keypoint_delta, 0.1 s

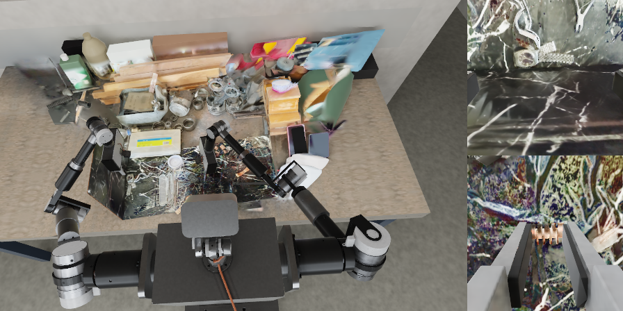R -169 1227 624, -20 98 -4, -28 -2 96, 17. L -505 1073 566, -1 100 -2, 10 -2 -100, 82. Camera 1272, -2 87 49, 100 2 0

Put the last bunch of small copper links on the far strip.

R510501525484498539509499507
